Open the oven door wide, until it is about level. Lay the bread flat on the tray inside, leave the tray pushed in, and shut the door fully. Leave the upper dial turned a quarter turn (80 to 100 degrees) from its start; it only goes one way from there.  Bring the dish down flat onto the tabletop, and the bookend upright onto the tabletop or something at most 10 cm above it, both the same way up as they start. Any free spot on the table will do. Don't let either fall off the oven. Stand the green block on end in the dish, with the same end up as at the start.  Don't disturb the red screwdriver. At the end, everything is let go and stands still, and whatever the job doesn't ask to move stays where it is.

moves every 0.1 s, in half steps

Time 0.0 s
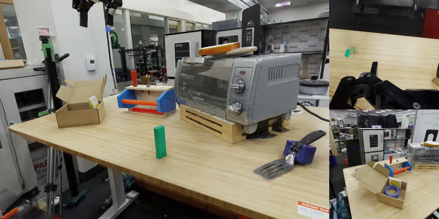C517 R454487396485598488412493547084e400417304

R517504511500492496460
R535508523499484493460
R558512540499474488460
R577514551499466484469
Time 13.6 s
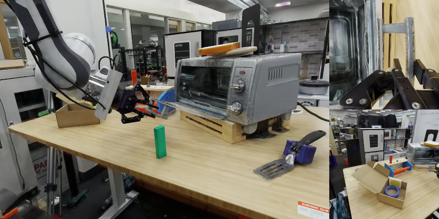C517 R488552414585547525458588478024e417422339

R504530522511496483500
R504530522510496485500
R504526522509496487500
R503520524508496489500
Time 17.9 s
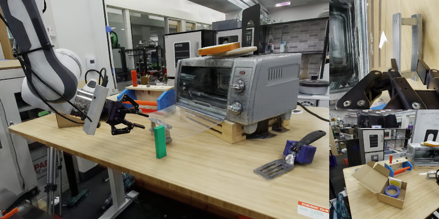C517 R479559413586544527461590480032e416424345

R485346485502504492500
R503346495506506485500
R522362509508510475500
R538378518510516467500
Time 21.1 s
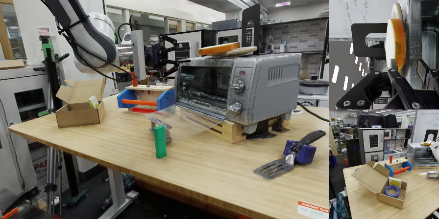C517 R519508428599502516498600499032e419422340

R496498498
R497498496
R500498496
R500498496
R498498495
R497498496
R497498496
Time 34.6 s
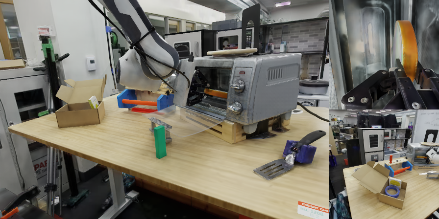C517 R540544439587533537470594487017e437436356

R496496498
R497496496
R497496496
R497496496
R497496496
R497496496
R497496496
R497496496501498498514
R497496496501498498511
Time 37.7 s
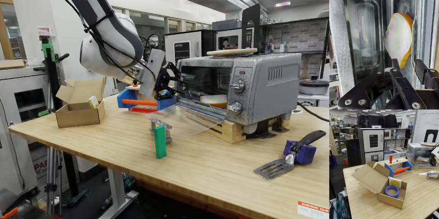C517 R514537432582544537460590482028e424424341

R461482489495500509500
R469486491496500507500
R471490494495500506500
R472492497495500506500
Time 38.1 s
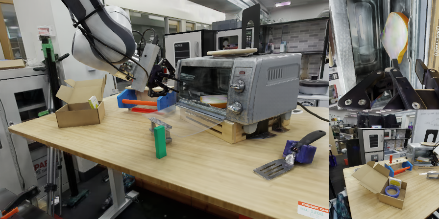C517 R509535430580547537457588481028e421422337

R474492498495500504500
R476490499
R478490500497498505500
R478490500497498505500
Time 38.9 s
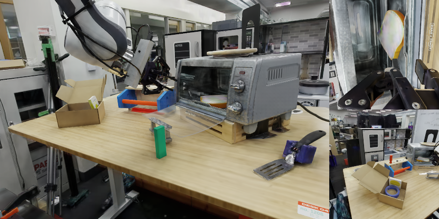C517 R505533429579549537455587479028e419420334

R495500504
R495498504
R498498504
hold
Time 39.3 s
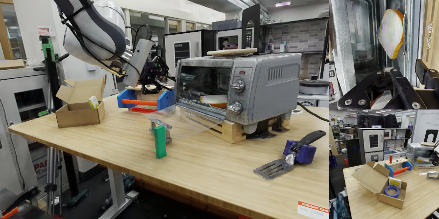C517 R504533430579550537455587479028e418420334

hold
R504500500
R504500500
hold
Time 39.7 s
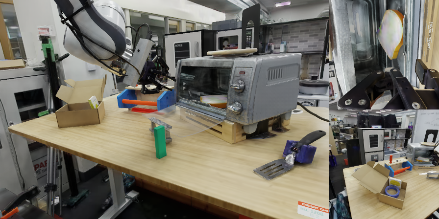C517 R504533429578550536455586479028e418420333

hold
hold
R501500503
R475510500499500502472
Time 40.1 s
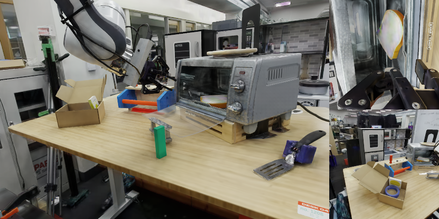C517 R504533429578550536454586479026e418420333

R450520496499498502472
R423530491499496502475
R409534484499496502485
R404532477500498500495
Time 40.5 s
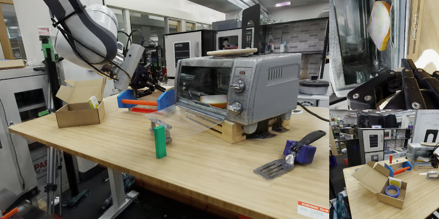C517 R494538430575554538453584475000e417420333

R430518479
R431516477
R427516475504502497500
R416522474
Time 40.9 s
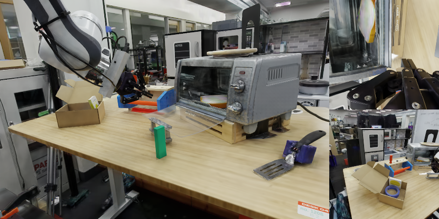C517 R483542429574555538452583473000e414419332

R432516478504500497500
R432520478
R432526478504500497500
R425534479
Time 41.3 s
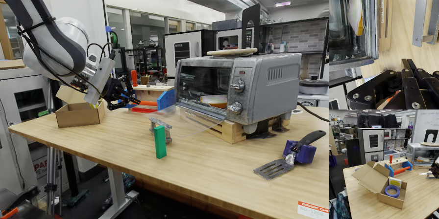C517 R472546427573556539451583472000e412419332

R437554487
R454570494505502496500
R473572500
R492586507
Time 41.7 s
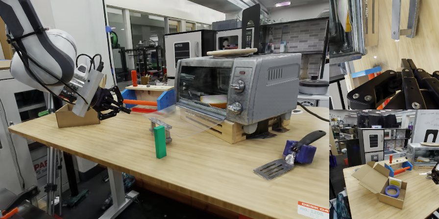C517 R464554425573556539451583472000e412421337

R504594518
R507578526505498498500
R523568539505498498500
R535556545507498499500
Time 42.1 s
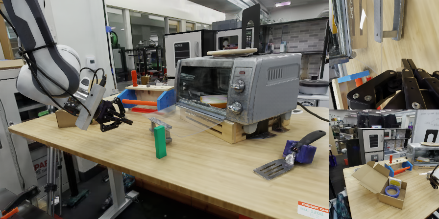C517 R465564426573557538451582471000e415424347

R535540541508498497500
R542530536506500497500
R542522531505500498500
R541516530505498498500
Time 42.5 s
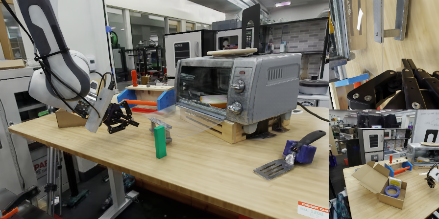C517 R470567430574556538451583472000e418427352

R532512526505498498500
R526514520
R521516520
R519516519
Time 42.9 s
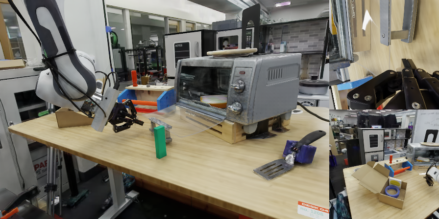C517 R474567432574555538452583473000e419428353

R521516520
R522516518
R520516517
R515516515
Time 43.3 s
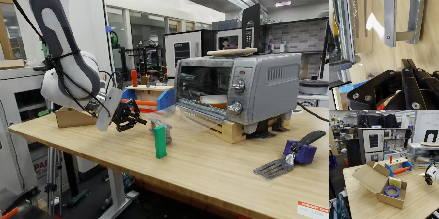C517 R477567434575555538452584473000e420429354

R509516514
R505516512
R502516510
R503516508
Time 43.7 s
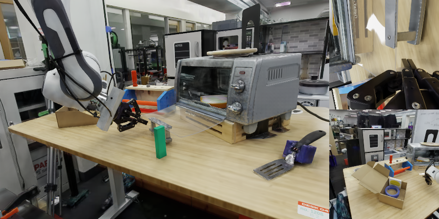C517 R477567434575555538452584474000e421430355

R503514508
R503514508
R501510507
R497506505
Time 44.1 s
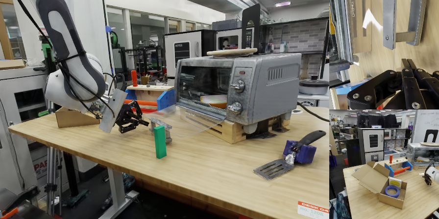C517 R478569435574555539452584473000e422431356

R495502504
R495498502
R497496501
R498496499
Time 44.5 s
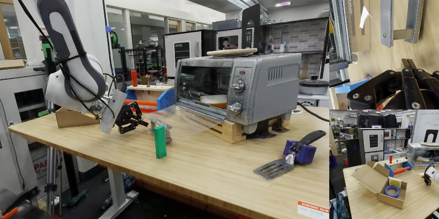C517 R477570435573555540452583473000e422431356

R501496498
R501496498
R501496498
R501496498
R501496498
R501496498
R500480496
R501464494
R500446491
R498436486
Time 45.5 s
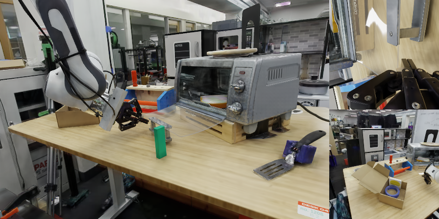C517 R478567436573555541452584474000e422430354

R499422484
R501408485
R507390490
R514380494
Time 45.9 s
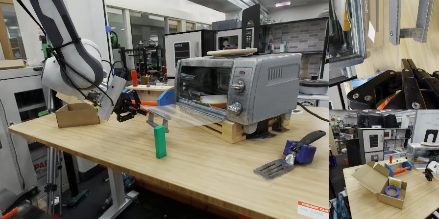C517 R477559436572555541451583474000e419426348

R525372500
R532370503
R543376509
R552382516
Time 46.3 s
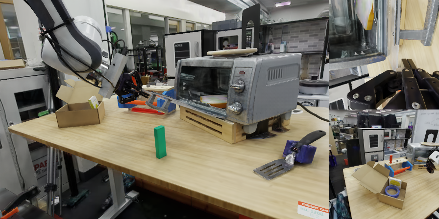C517 R481541438573555541452584474000e416421337

R564392524
R572400531
R580412537
R586422543
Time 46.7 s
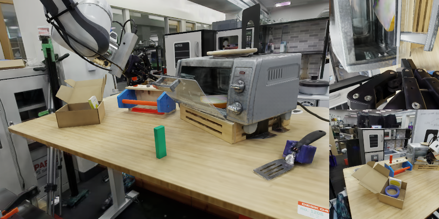C517 R491527442574554541453584474000e416420333

R590438547
R591452550
R574474543
R569490545
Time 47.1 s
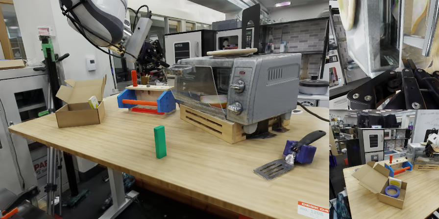C517 R502518447574553541453585475000e418421334

R563500544
R559504542
R545508535
R538512531
